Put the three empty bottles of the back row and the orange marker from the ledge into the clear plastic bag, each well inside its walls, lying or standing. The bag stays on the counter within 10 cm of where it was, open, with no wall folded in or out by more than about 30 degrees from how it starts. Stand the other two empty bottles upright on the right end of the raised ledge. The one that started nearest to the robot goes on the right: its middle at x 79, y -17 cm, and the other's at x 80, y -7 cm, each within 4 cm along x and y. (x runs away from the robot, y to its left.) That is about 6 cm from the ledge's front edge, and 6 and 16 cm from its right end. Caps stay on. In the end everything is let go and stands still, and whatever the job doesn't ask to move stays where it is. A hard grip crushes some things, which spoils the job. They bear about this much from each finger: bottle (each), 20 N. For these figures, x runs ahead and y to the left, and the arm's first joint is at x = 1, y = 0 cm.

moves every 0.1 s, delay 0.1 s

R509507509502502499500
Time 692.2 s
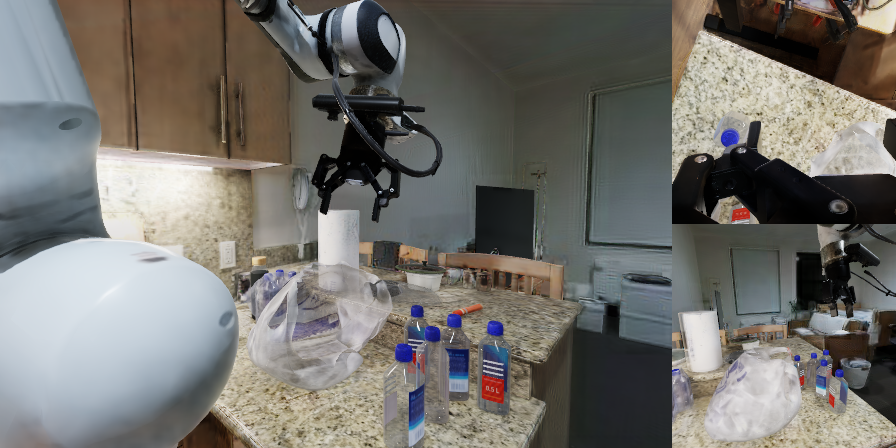C504 R510509387478595479408488538089e461437302

R518514519504503497500
R526520527505505496500
R530524531505506496500
R532525532505507496500
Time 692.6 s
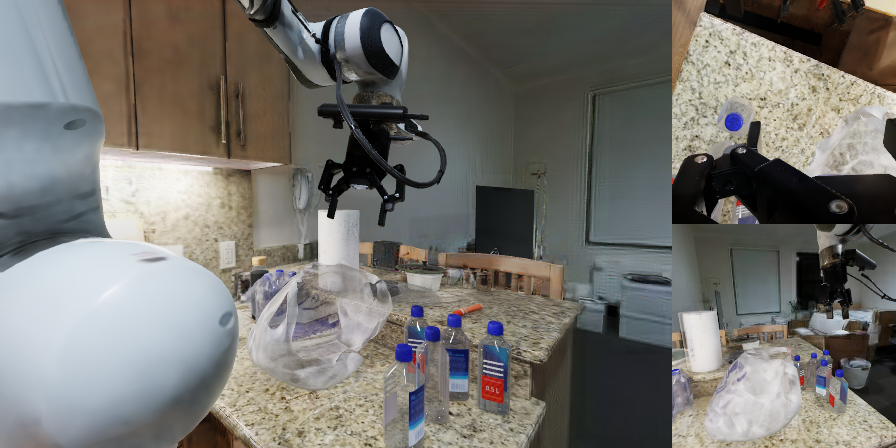C504 R515513393482597484408489539089e463437304

R533525533505508496500
R533524533505508496500
R533522534505508496500
R533521535506508496460
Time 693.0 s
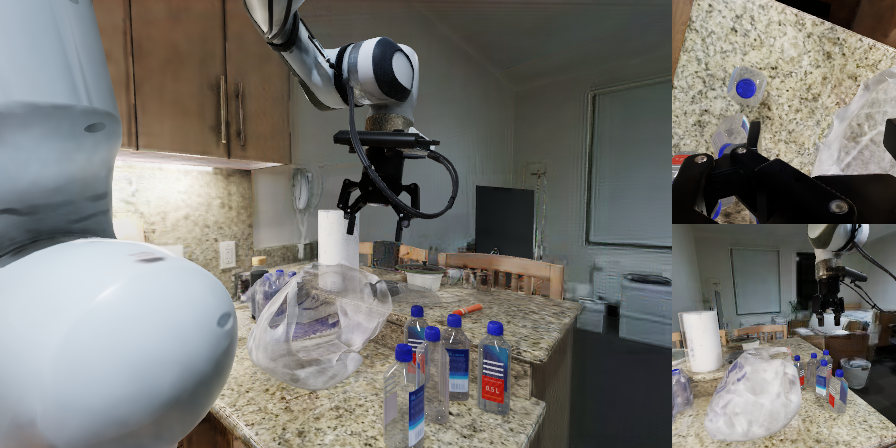C504 R524521402486599491410491543089e466437310

R533520536506508496460
R533520537506508496462
R533520537506508496472
R533521538506508496481
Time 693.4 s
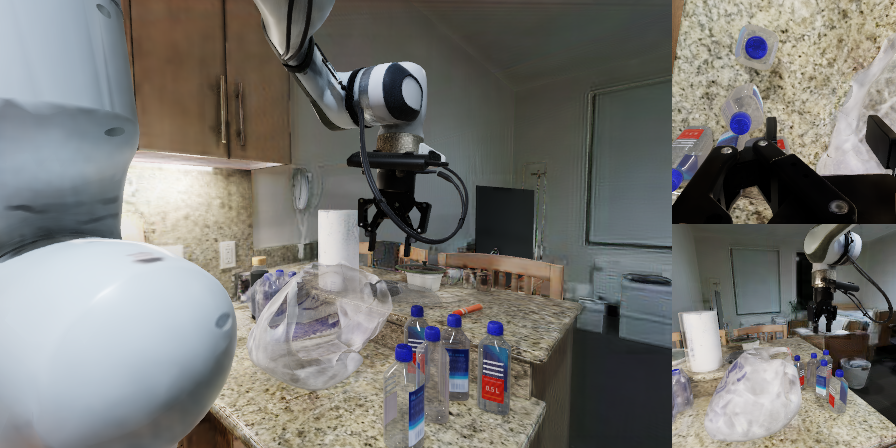C504 R533527411491600498412493548059e471438316

R533521538507508496490
R533521538507508496500
R533521538507508496500
R533522538507508496500
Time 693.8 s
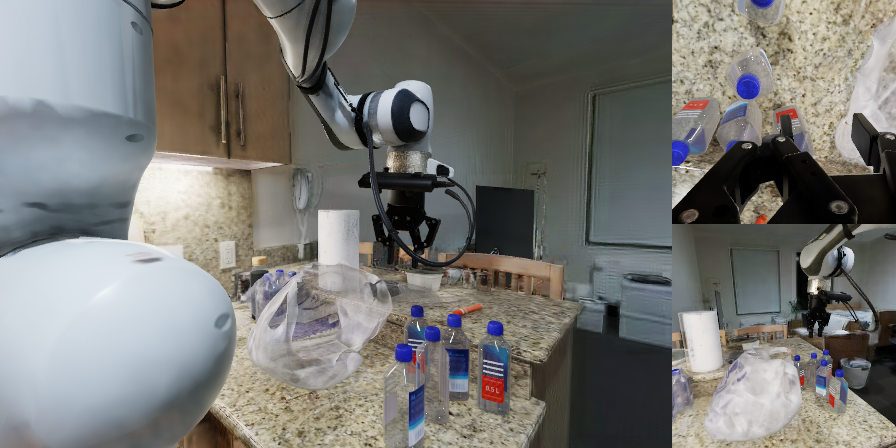C504 R541533419496600504414495551049e474440322

R534522538507508496500
R534522538507508495500
R534522538507508495500
R534522538507508495500
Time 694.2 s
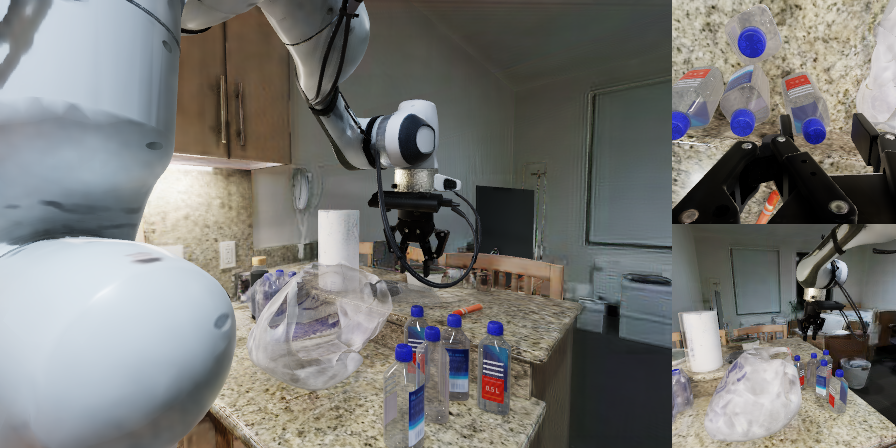C504 R551541430504599512418496557049e479443329

R535522538507508494500
R536522539507508494500
R536522539507507494500
R537522539506507493500
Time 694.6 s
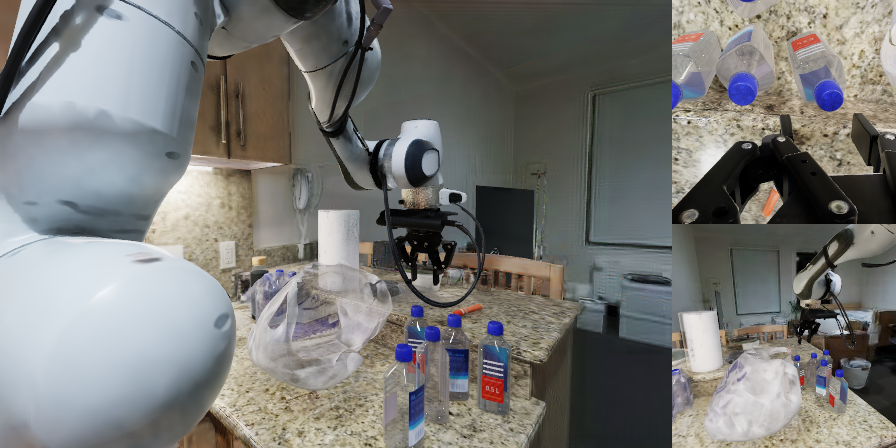C504 R559548440510598519421497561049e484447336

R537522539506507493500
R537522539506507492500
R537522539505507492500
R537522539505507492500
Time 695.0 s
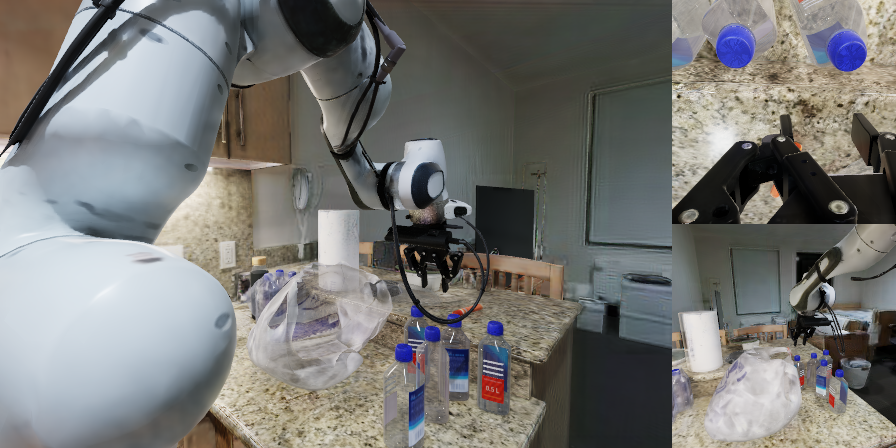C504 R568554449518595525425497566049e489453344

R538521539505507492500
R537520538505506492500
R534518535504505492500
R530515531504505493500
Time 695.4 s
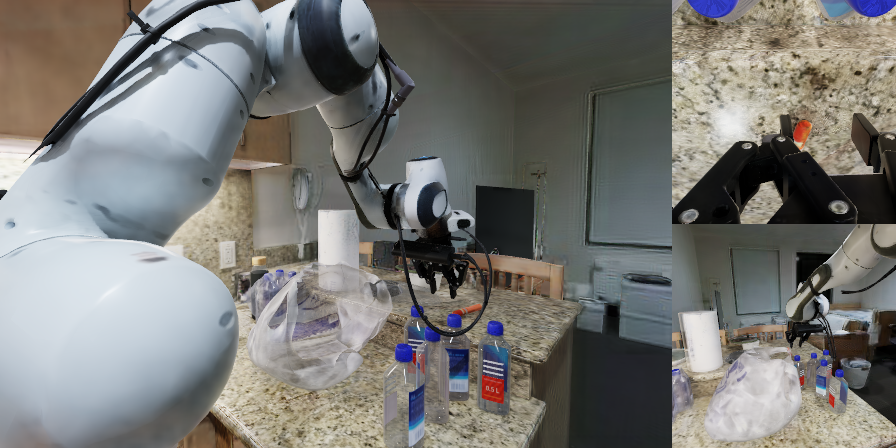C504 R576560458525592529428498569049e493460351

R523510523502504494500
R520507519502503495500
R518505517502503495500
R517504516502503496500
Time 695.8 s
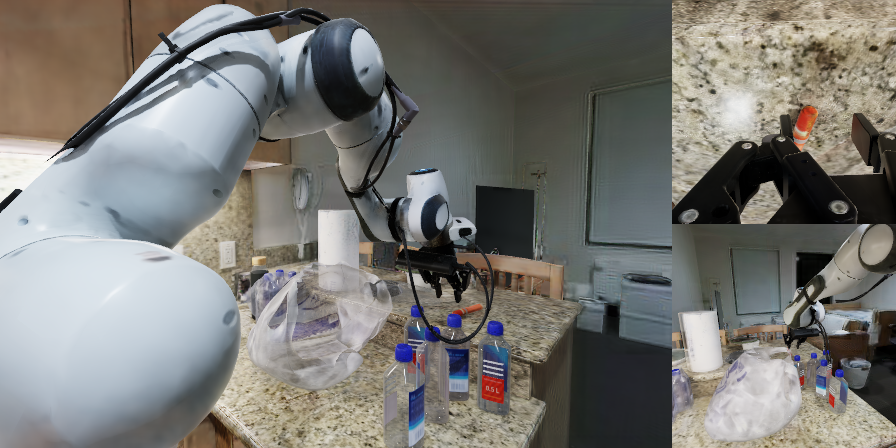C504 R580564463529591531430498571049e495465356

R516504514501503496500
R514504514501502496500
R514504513501502496500
R513504513501502496500
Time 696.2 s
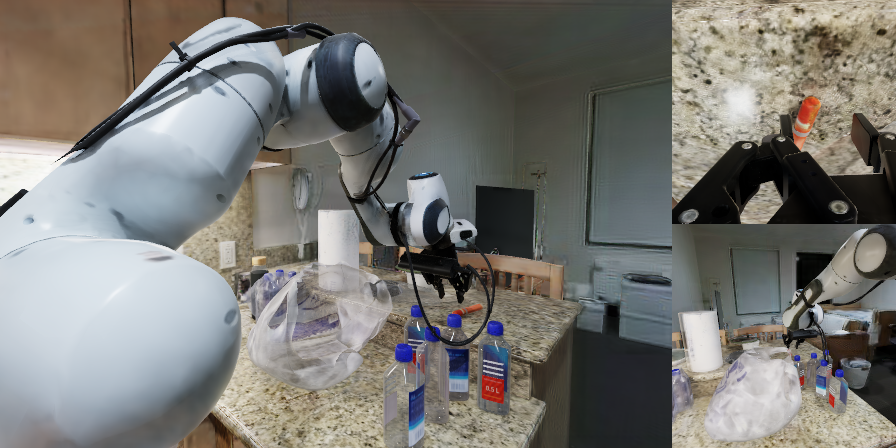C504 R583565466531590531431499572049e496467358

R514505512501503497500
R512503510501502497500
R510502508501502497500
R508500507
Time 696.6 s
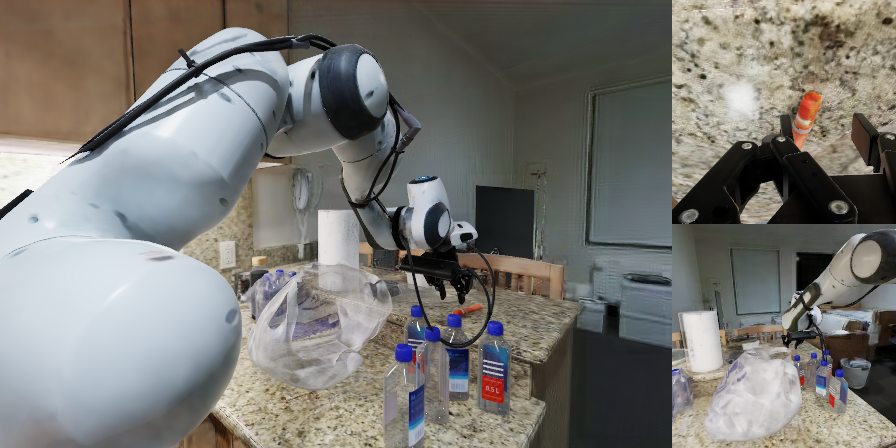C504 R584566467532589532431499573049e496469359

R507500505
R506499505
R507499505
R506500504
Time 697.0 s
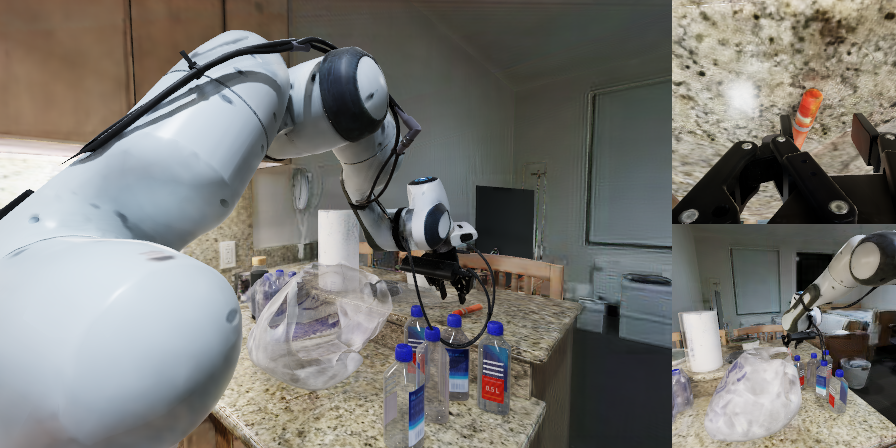C504 R585566468534589532432499573049e496470360

R504501503
R502501502
hold
hold
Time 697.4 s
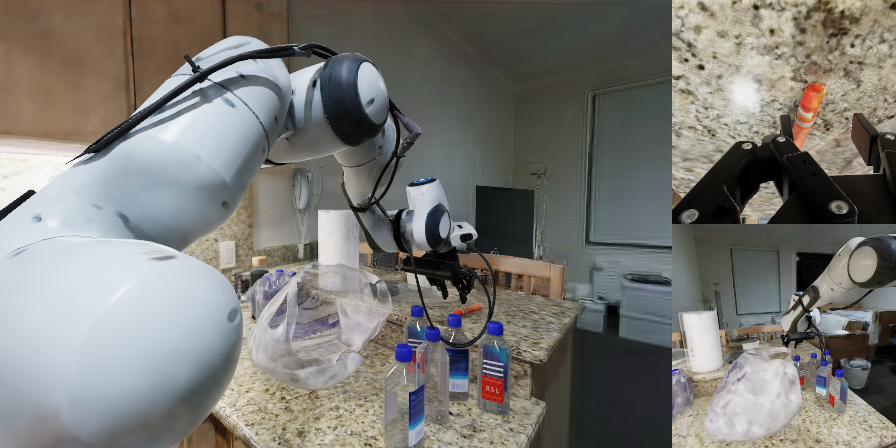C504 R586566469535588532432500574049e497471361

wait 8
R503509502
R507519506
R510527509
R513532512
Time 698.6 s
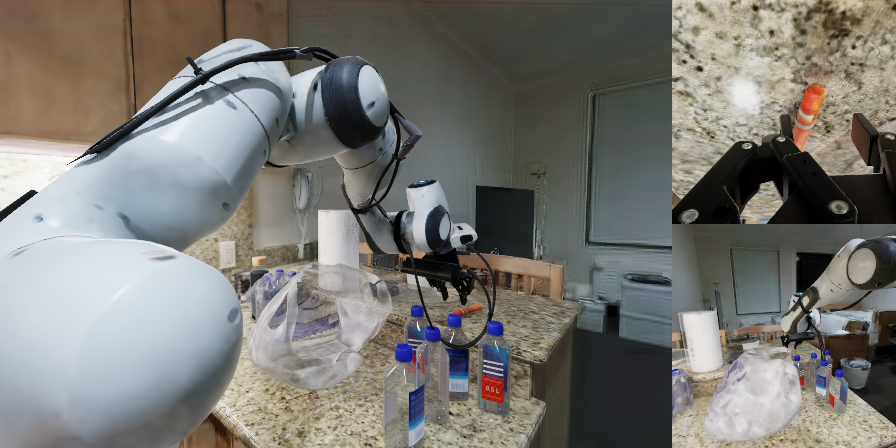C504 R586569469535588531432501574049e497473362

R514528513
R513522512
R510512510
R507505508
